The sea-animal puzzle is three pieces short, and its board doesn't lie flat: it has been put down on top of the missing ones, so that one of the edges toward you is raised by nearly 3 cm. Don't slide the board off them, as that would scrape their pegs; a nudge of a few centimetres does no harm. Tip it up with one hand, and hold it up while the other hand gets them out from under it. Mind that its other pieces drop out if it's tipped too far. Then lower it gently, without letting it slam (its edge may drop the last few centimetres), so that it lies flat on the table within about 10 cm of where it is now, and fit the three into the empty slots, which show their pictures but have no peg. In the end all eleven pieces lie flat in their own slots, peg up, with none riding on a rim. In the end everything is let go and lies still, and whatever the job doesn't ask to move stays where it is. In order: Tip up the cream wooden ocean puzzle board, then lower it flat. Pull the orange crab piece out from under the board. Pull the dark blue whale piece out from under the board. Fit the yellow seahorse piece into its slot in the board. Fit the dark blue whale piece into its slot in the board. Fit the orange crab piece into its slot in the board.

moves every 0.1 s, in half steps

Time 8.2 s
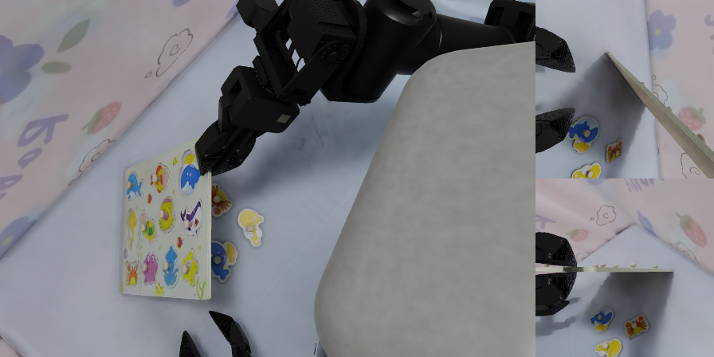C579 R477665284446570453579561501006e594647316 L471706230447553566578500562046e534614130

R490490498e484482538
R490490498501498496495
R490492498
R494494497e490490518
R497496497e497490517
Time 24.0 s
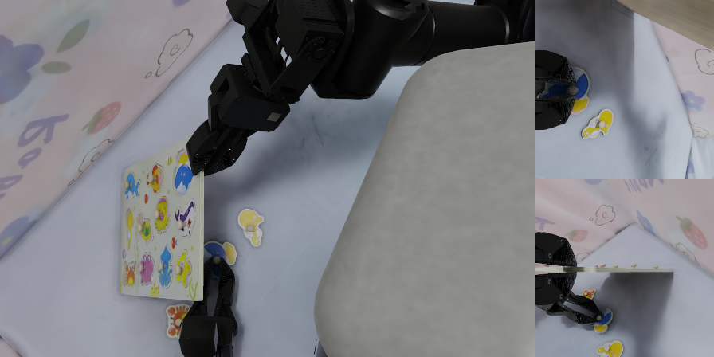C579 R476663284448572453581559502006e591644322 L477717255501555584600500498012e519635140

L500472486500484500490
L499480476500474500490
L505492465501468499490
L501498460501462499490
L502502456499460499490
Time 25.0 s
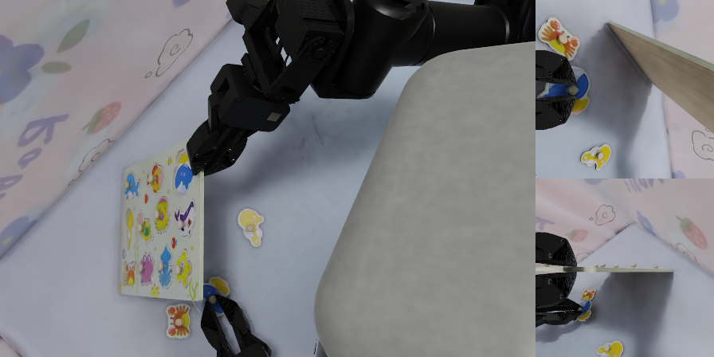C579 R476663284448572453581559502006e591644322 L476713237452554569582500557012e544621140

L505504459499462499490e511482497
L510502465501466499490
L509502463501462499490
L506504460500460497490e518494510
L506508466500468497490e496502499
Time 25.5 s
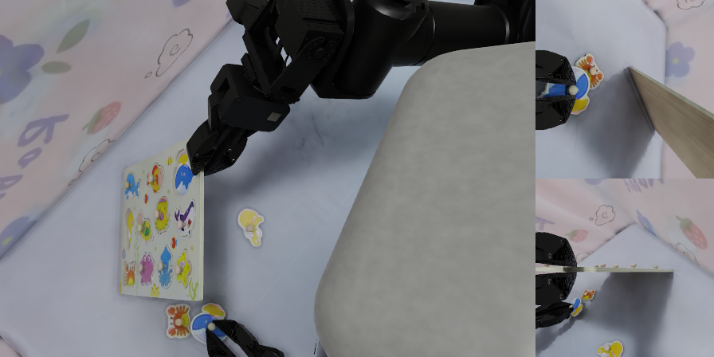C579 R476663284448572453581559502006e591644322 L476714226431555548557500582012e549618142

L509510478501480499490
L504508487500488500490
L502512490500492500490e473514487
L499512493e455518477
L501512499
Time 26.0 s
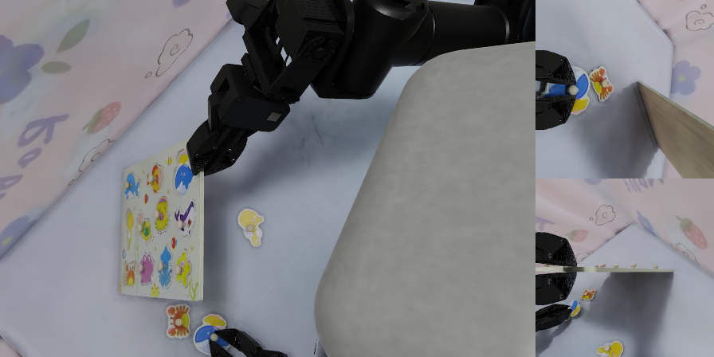C579 R476663284448572453581559502006e591644322 L477717222427555542550501587012e544620140

L501512499
L500508497501498499490e468512487
L499508499e462514484
L500510503
L501508501
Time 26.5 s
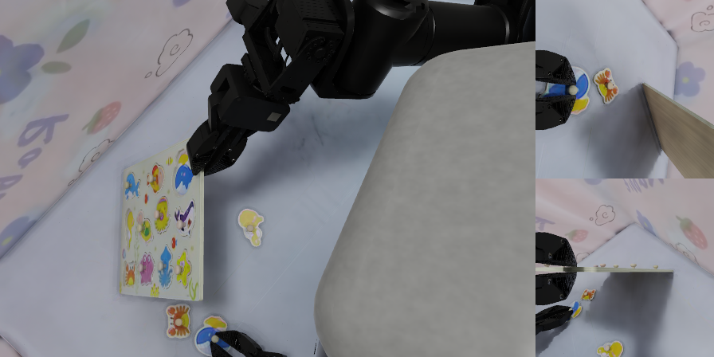C579 R476663284448572453581559502006e591644322 L477719221427555541549500587012e539622138

hold
hold
hold
L501500501500500500516
L501500501500500500516
L500500500500500500513
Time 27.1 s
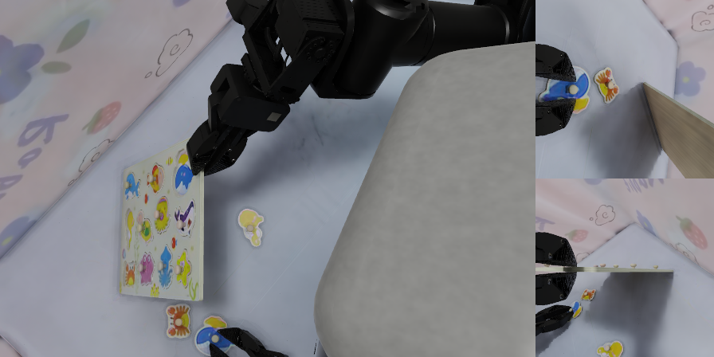C579 R476663284448572453581559502006e591644322 L477720221427555541549500587023e539623138

L500500500500500500505
hold
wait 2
L500494500
L501488499
L506478503500502500500
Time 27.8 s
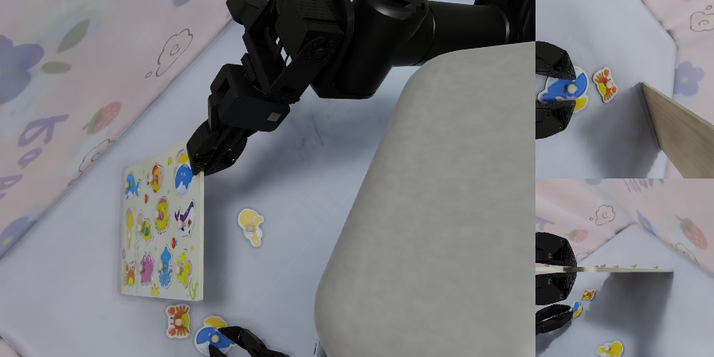C579 R476663284448572453581559502006e591644322 L477718222427555542550500587025e539622138

L510472510499506501500e478486477
L519476537499514499505e469496480
L527482563497524497505
L518486550499518499500
L515490550501516499506
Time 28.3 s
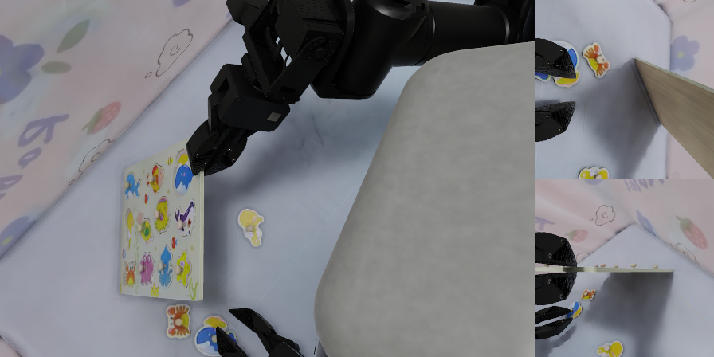C579 R476663284448572453581559502006e591644322 L482714231434557549560501580030e534622135

L522496563500522497505
L522494574499526499500
L522494574499526499506
L524492574499524496505
L523492572497524497500
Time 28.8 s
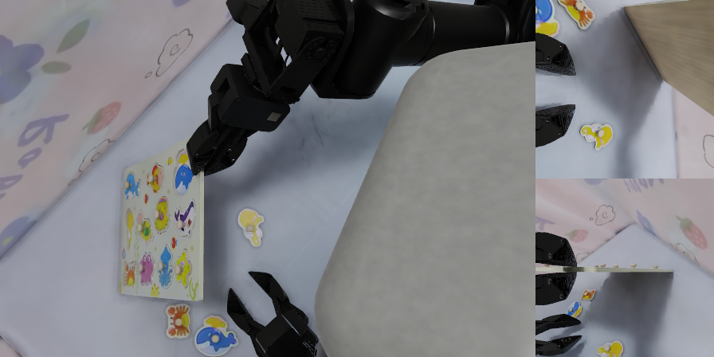C579 R476663284448572453581559502006e591644322 L489715248448561560576501564038e529628137

L512490547500514500500
L509492538503512500505
L515498538499514499505
L511496543499514499500
L509494538501512499500
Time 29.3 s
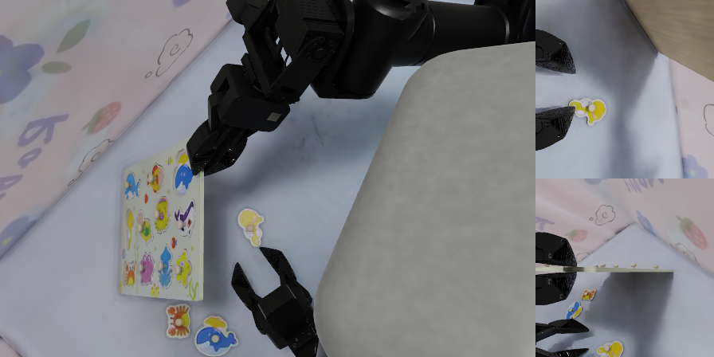C579 R476663284448572453581559502006e591644322 L492714258457562566584500555042e526633140

L508494528501510499500
L505496520500506500500e503508509
L504496516500504500500e506506509
L504496516500504500500
L504496518500506500500
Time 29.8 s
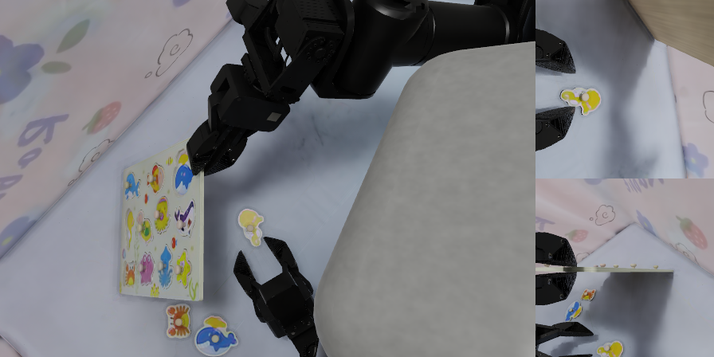C579 R476663284448572453581559502006e591644322 L493714262461563567587500550043e525635142

L505496517
L505496517500504500500
L503496511
L498494507
L500498503
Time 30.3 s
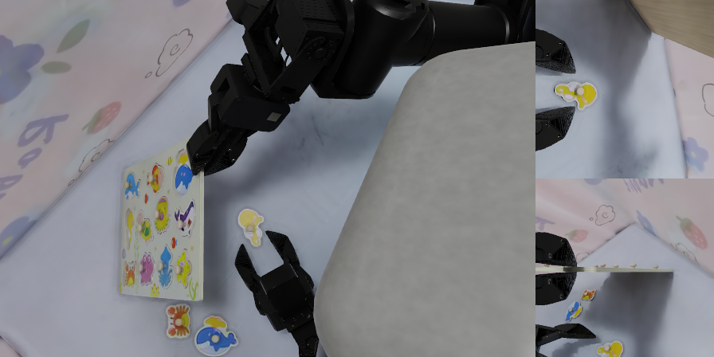C579 R476663284448572453581559502006e591644322 L494714265463563568588500548043e525637143

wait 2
L498506507501502499495
L494514514501502499495
L488524520500500500486
L484530524500498500488
L488522520500498500490
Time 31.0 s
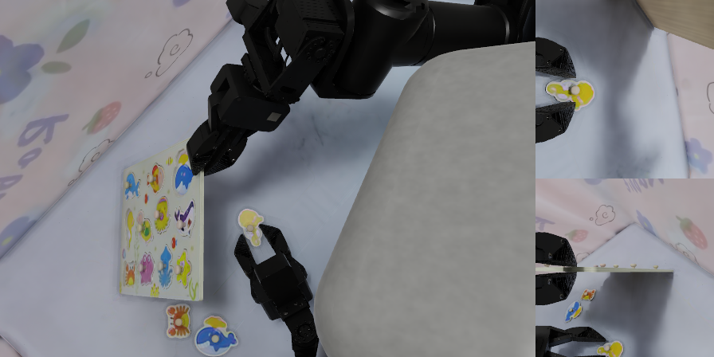C579 R476663284448572453581559502006e591644322 L492719269463563569588500547030e524640147

L493514513500500500495
L499506504500500500472
L500504500500500500473
L501502499500500500483
L501502499500500500489
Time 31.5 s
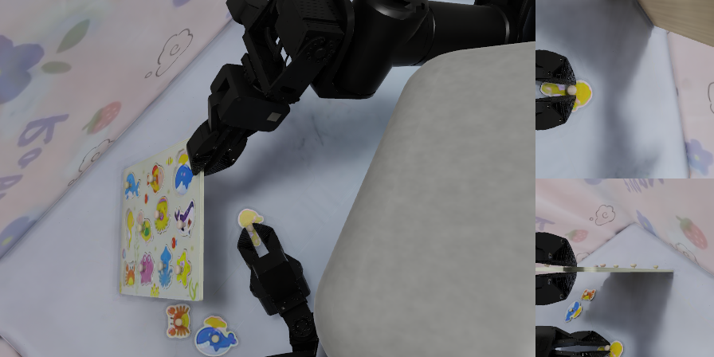C579 R476663284448572453581559502006e591644322 L492720270463562569588500547012e524641149

L501502499500500500489
L501502499500500500489
L501496499
L501488499
L499474493
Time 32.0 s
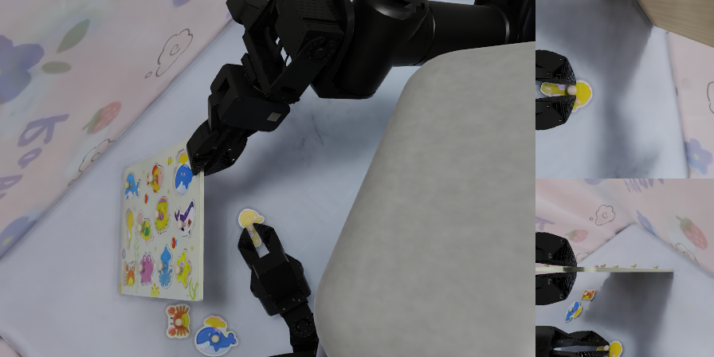C579 R476663284448572453581559502006e591644322 L492718270463563569588500547012e524640147

L497464489
L492468463500496500490
L488474442
L487488426499494501490
L486496425499494501490
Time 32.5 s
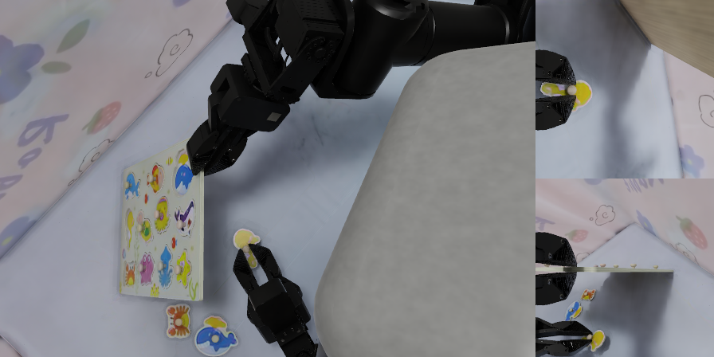C579 R476663284448572453581559502006e591644322 L490712258461562568587500550012e523632139

L488502428499494499490
L486500428500494500490
L486498425
L488504425497496500490
L492504455
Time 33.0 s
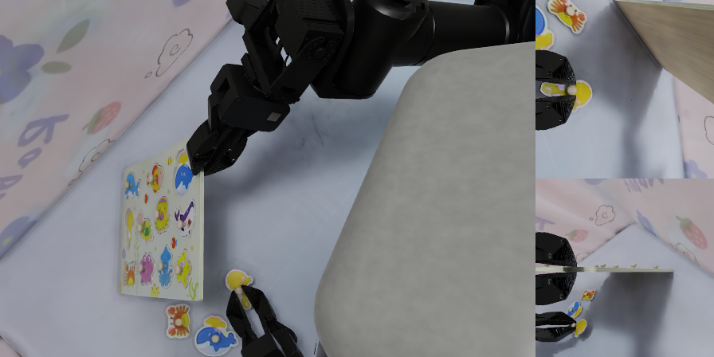C579 R476663284448572453581559502006e591644322 L487712242459563566585500553012e521621129

L493502465
L492498463500496500490
L494502459
L495502466
L495500472499498501490
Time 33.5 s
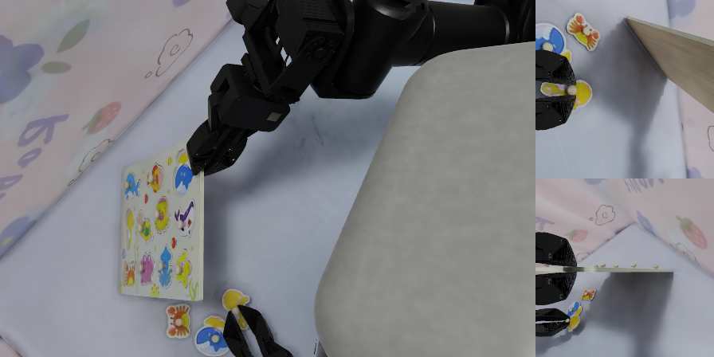C579 R476663284448572453581559502006e591644322 L486712234457563565583500555012e521615126

L496500479
L495500483
L495500483
L496500484500498500490
L497500483
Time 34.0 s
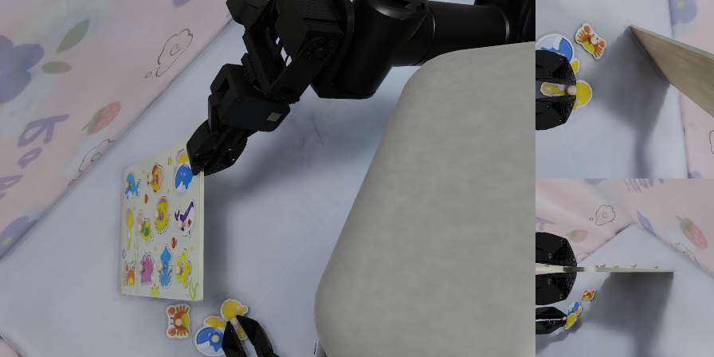C579 R476663284448572453581559502006e591644322 L485712230456563564583500556012e520613125

L497500486
L497500491
L497500497
hold
hold
R511506500500500503495
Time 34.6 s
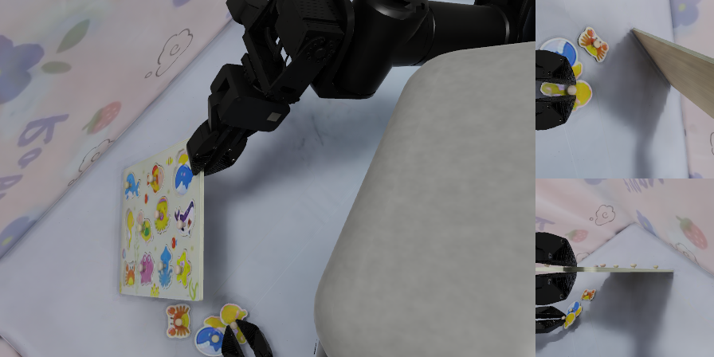C579 R476663284448571453580560502006e593643322 L485712228456563564583500556012e520612125

R520514500500500508495
R534528500500500514495
R544538502500500517495e591470499
R554550504500500520495e602458496
R558556502500500523495
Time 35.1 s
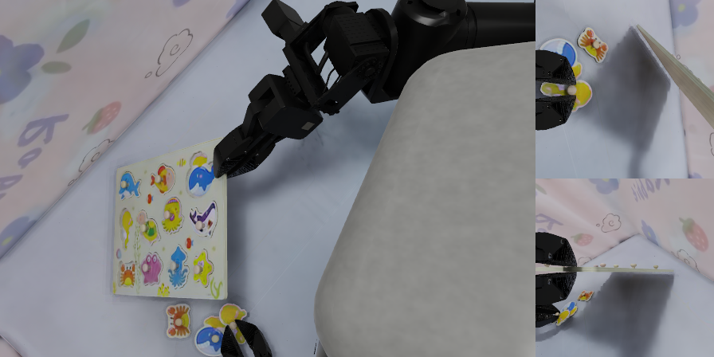C579 R484669284436560453568574502006e610638321 L485712228456563564583500557012e520612125

R541542502500500511495
R538544502500500511495
R538546502498500524495
R538548502498500510495
R534548500498502510495
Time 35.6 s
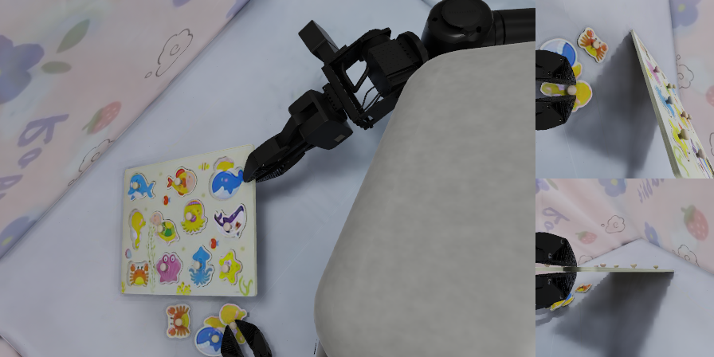C579 R492679284427549453555583501006e623631318 L485712228456563564583500557012e520612125

R533544499500500523495
R544568499498500518495
R538564502498500518495
R531558500498500518495
R528558498498500518495
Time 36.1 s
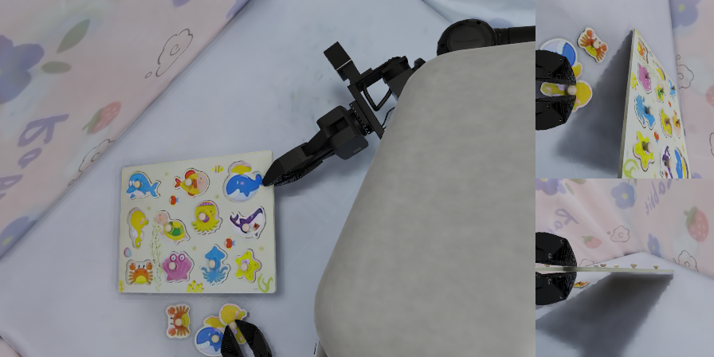C579 R499692285419533453537593502006e626631314 L485712228456563564583500557012e520612125

R525558498498500518495
R524558496498500518495
R518554499498500518495
R514550500498500518495
R510546499498500516495
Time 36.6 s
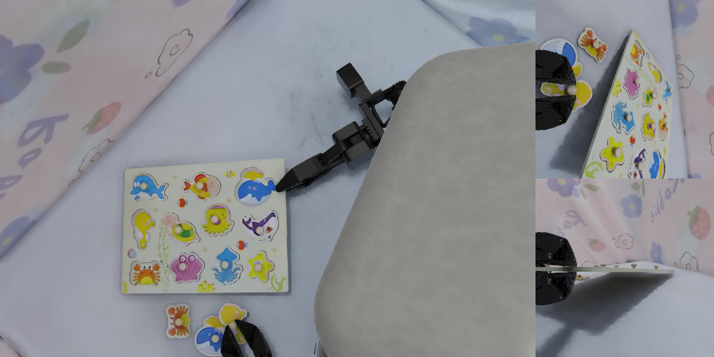C579 R504705284414518452520598501006e623637310 L485712228456563564583500557012e520612125

R507542499497502514495
R503534500500502500514
R503530500502500484509
R500520500499500479513
R501516501500500477507
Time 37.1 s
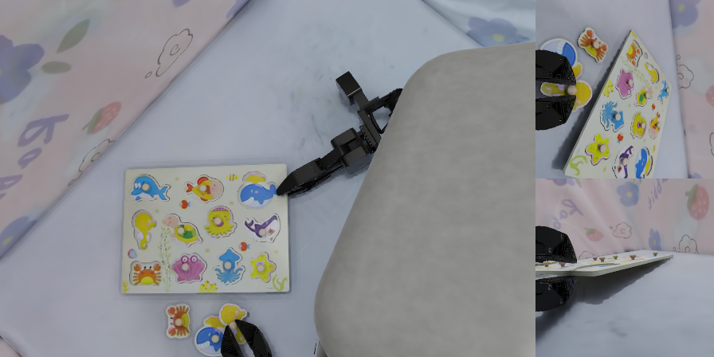C579 R505713284415524453527596500017e620640308 L485712228456563564583500557012e520612125

R500512500502498473510
R501512499500498469507
R497508500500500469509
R499508499499500467506
R499506499500500469508
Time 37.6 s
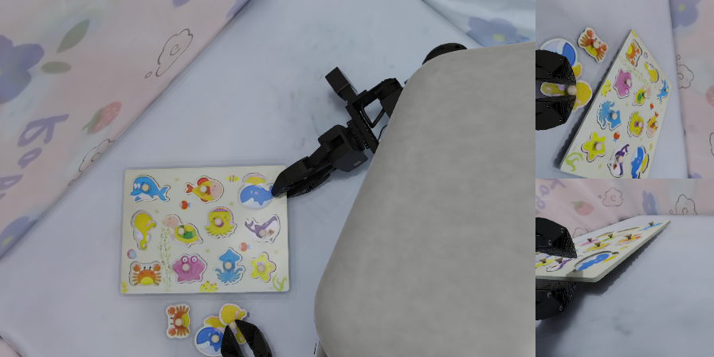C579 R504716284426547453554584500030e621638310 L485712228456563564583500557012e520612125

R499506501503500472505e496504496
R501504504502500476507e496504496
R504500504500500477500
R508502506500500480500
R510500507500500486500
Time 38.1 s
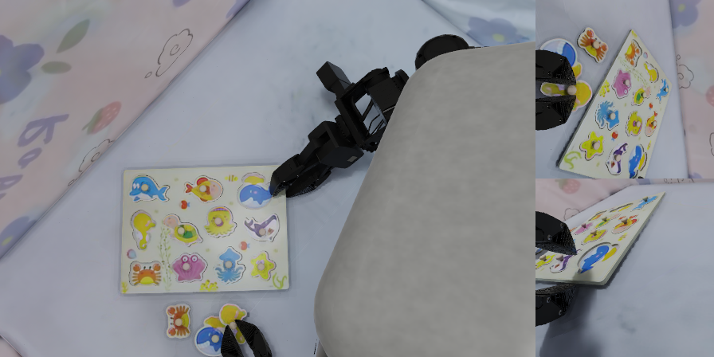C579 R505717285437562453570571501037e620639310 L485712228456563564583500557012e520612125

R515502510500500492500
R517502512
R524502513
R525500509
R520502506
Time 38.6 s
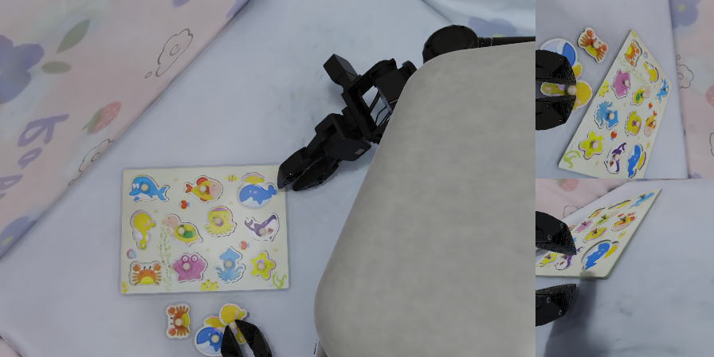C579 R509717288438563453571570501037e622636312 L485712228456563564583500557012e520612125

R521494507
R527482510
R520488509
R510500502
R506504497
